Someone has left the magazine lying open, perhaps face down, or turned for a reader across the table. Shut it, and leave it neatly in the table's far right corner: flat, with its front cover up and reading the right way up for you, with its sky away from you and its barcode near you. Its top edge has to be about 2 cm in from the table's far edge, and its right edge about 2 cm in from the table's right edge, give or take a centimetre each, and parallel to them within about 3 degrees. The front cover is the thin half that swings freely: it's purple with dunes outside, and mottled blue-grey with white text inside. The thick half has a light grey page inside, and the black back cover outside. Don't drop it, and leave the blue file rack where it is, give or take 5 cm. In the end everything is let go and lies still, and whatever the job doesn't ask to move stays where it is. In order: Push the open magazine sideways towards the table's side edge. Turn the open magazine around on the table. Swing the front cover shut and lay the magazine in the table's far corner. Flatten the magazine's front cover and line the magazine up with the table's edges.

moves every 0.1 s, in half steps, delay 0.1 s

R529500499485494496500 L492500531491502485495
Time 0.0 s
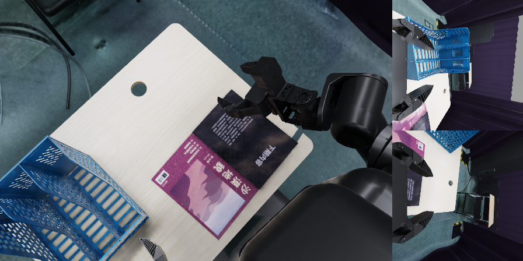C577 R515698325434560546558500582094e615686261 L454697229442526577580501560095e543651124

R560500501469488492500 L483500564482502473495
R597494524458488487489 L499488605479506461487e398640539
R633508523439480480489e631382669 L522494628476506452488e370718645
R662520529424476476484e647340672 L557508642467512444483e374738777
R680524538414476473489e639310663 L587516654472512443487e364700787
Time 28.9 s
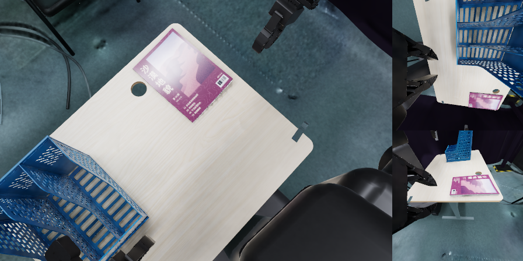C577 R543715357458579455556561556049e598615335 L469702226529590533559456568045e446617130

R497472510
R496496499
hold
hold
R478524505500502500500
R458548510499506502500
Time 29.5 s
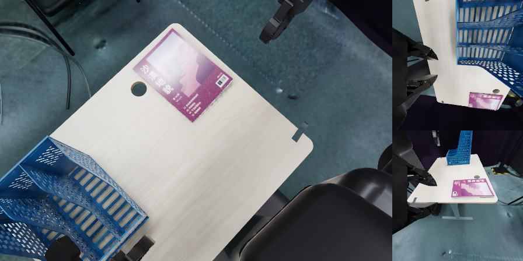C577 R544709359456578456555562555049e601614334 L469702226529590533559456568045e446617130

R439580511498508501496
R430598514498512499500
R429606504498510499494
R440606499500510500495
R459586489500508500500e457572491
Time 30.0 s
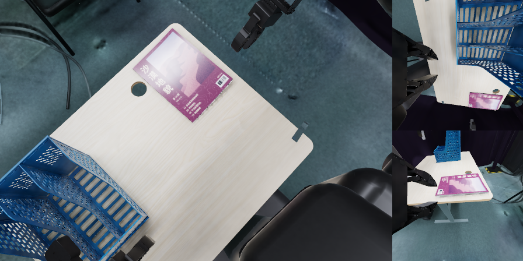C577 R526729361451577459558564550045e584624337 L469702226529590533559456568045e446617130

R474566487e474558489
R486532492
R493512496
hold
hold
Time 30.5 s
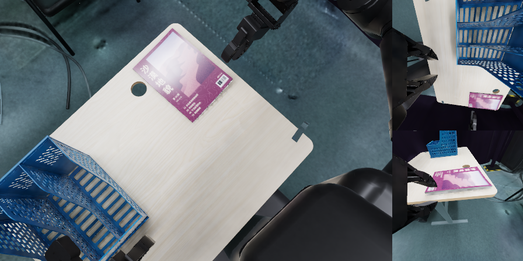C577 R521740359450577460560564549043e578634335 L469702226529590533559456568045e446617130

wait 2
R492506490498500501500
R485512479497502503500
R474518466495502505500
R470520459494500507500
R466514458494500509500
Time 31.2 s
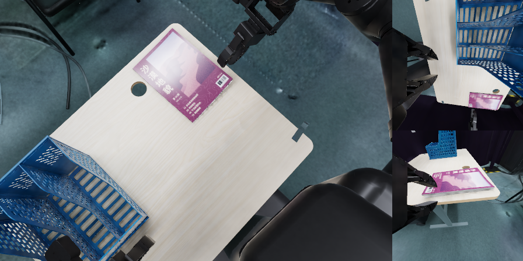C577 R518742355448574459558567546043e578636335 L469702226529590533559456568045e446617130

R466504458491500510500
R470492463492500508500
R474484466494500507500
R486472484497500503477
R498462499500500500477
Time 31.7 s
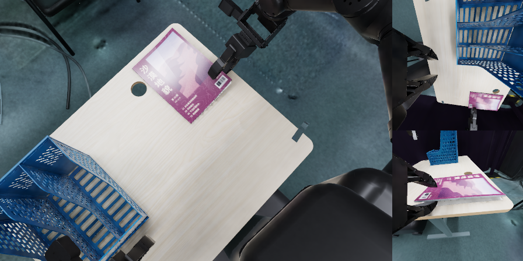C577 R511742346443569455554573542040e579637335 L469702226529590533559456568045e446617130

R504466507503500497463
R506474508505500497473e526486503
R503484505502500499485e516496500
R503496503
hold
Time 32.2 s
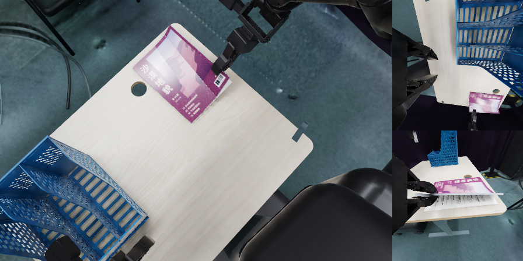C577 R511736347444571456555571544005e583633336 L469702226529590533559456568045e446617130

hold
R506500508
R510500515500502500496
R509502513
R507502506
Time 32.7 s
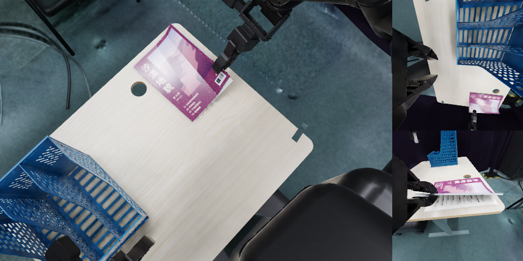C577 R512736348444570456555571543005e583633336 L469702226529590533559456568045e446617130

R505502503
R505502503
R503502503
R503502503
R504502501
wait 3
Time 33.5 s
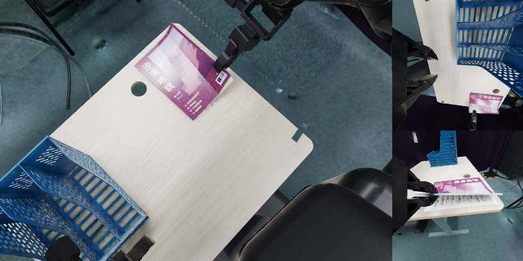C577 R513736349444570457556571543005e583633336 L469702226529590533559456568045e446617130

hold
R503504503500500500514
R506506508500500500509
R510512511500500500528
R507510512499500502522
R522514527499500502523
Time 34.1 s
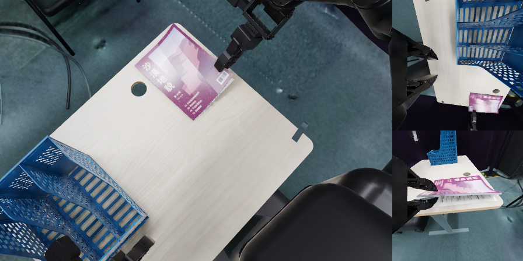C577 R515738351444571457556571544023e582635335 L469702226529590533559456568045e446617130

R535516540500500500513
R551498551501500498508
R558476553
R565432536
R568398516
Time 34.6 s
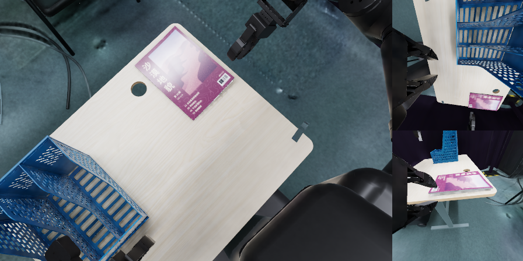C577 R527737360445571456556570544041e582636335 L469702226529590533559456568045e446617130

R566380495
R559380481e624444479
R528424487e575476483
R494464500500500508500
R486492496
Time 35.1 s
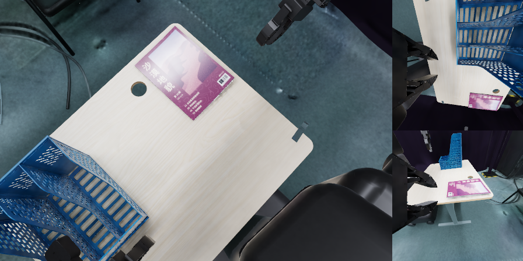C577 R543715360444571457556570543041e605622333 L469702226529590533559456568045e446617130

R494496498
R494496498
R494496498
R494496498
R496498499
hold
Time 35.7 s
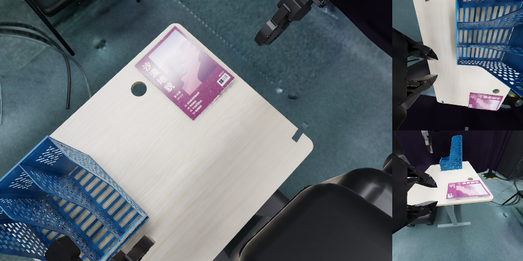C577 R542714360444570456555571543041e605622333 L469702226529590533559456568045e446617130

hold
hold
hold
hold
hold
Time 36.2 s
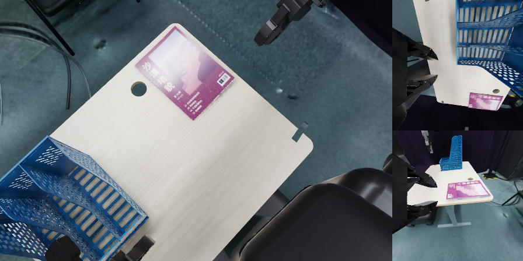C577 R541714359444570456555571543041e605622333 L469702226529590533559456568045e446617130

hold
hold
hold
hold
hold
